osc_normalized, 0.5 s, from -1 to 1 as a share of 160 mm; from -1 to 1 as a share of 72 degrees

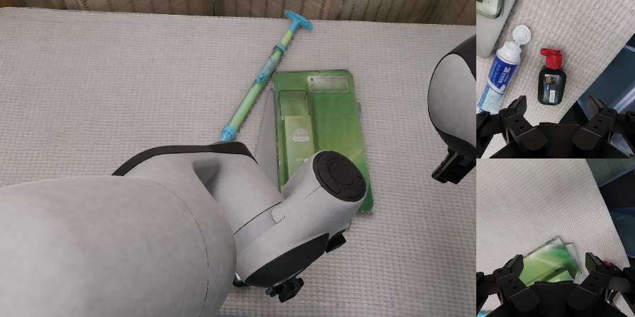R 411 -256 285, 0 0 -100, -91 42 0, 85. L 264 3 86, -13 22 -97, -86 -52 -1, 85. Camera 103 26 840, 44 4 -90, 9 -100 0

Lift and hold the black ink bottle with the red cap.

[-0.011, 0.002, 0.006, 0.000, 0.000, 0.000, -1.00, 0.000, -0.004, 0.001, 0.000, 0.000, 0.000, -1.00]
